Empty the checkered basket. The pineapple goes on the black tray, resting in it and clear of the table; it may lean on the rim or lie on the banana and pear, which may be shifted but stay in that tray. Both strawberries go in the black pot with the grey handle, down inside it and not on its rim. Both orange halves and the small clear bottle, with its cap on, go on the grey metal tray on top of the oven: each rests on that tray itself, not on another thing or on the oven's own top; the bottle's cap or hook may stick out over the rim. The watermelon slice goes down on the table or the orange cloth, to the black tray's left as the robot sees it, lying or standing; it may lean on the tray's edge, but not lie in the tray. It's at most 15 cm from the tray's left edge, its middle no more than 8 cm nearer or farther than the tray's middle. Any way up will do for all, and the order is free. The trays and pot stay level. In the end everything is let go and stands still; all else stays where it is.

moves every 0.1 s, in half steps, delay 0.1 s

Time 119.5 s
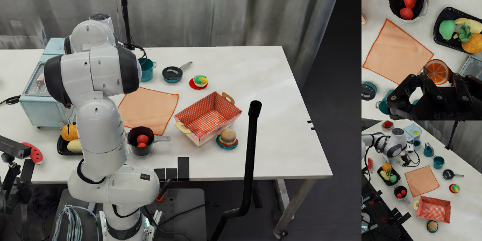C549 R431738501495600499404495471047e455623394

R423488510502510499490
R449494508499506498490
R459494508499506498490
R447494509500510500490
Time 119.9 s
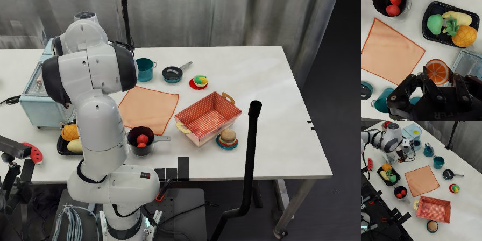C549 R419736502495600500403495477047e453624396

R424490509502510499490
R450492507500506497490
R457494509499506498490
R446492510499510498490
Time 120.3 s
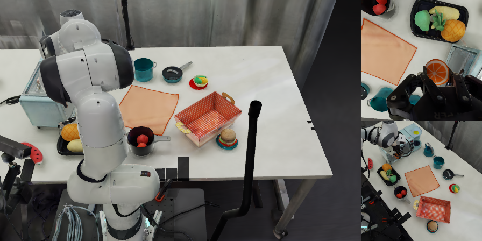C549 R405734503495600500401495484047e450626399

R424490509500510497490
R449494508500506497490
R457494509500506500490
R447494512500510500490
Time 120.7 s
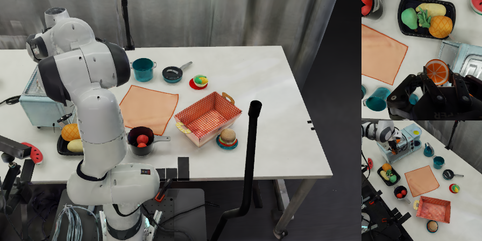C549 R395733504496600501401496489047e448628402

R424490509502510499490
R448494506500506497490
R456494508499506498490
R446492510500510500490
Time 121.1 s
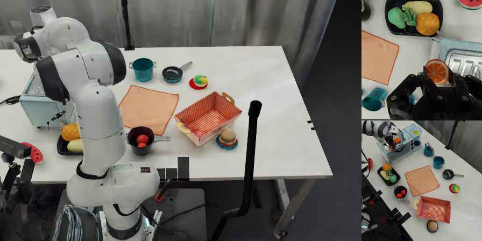C549 R380731505496600501400496496047e444631407

R424490509502510499490
R450494507500506497490
R466502511500506497490
R467508509500508497490
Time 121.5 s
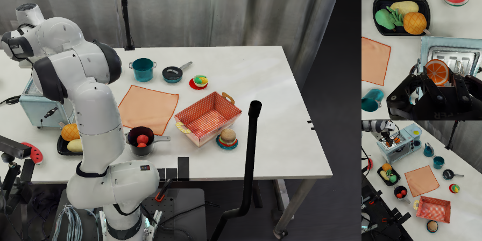C549 R371730506497600501400497501047e441634410

R458510504502506499490
R474504505
R493510508
R495518506499502498490
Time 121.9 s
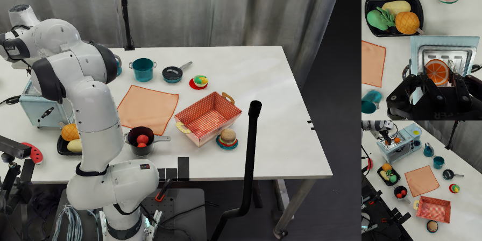C549 R365732506497600502400497504047e438636412

R491522504
R492514506
R496510505
R495514504
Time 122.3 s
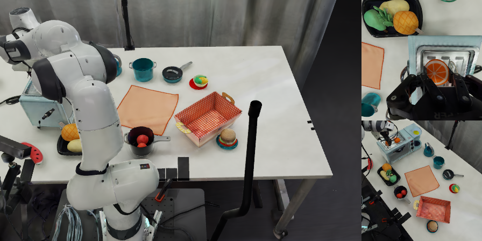C549 R364735506497600501400497504047e437638414

R494518505
R495512504
R498504504
hold
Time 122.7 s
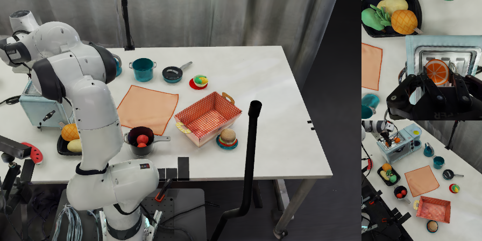C549 R363738506497600501400497504047e437639415

hold
hold
R500500503502500499517
R498500501502500499517
R498500501500500500517
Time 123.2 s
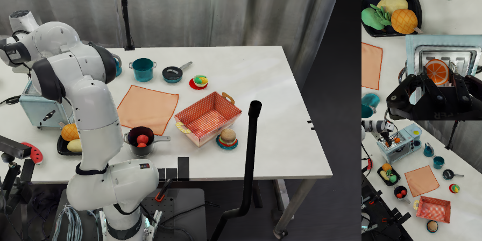C549 R363738507498600502400498504047e437639415

R500500500500500500517
R501460502500500500509
R500420497
R501392494
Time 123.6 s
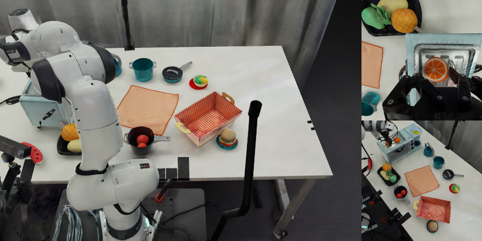C549 R363730508498600502400498504064e437638414

R501400492
R500454497
R500492500
R499510498
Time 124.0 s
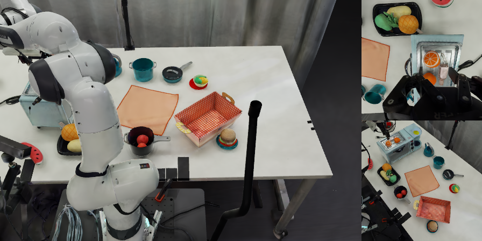C549 R363717507498600502400498504064e438635411

hold
hold
hold
hold
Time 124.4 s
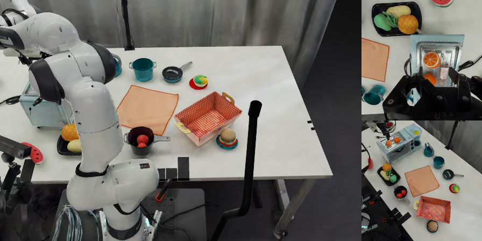C549 R363718507498600502400498504064e437635411

hold
hold
hold
hold
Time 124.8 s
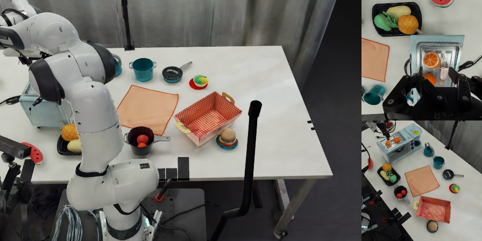C549 R363718507498600502400498504064e438635411

hold
hold
hold
hold
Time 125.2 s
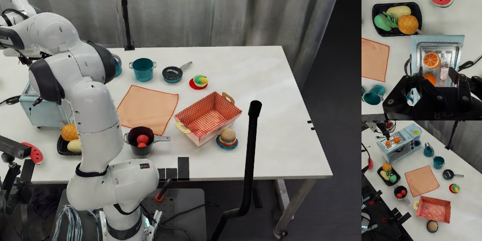C549 R363718507498600502400498504064e438635411

hold
hold
hold
hold
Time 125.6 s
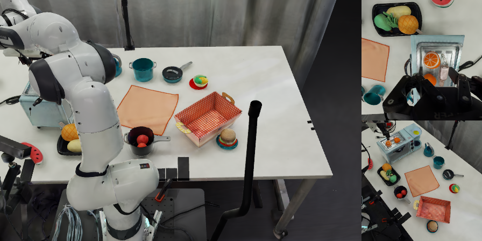C549 R363718507498600502400498504064e438635411

done
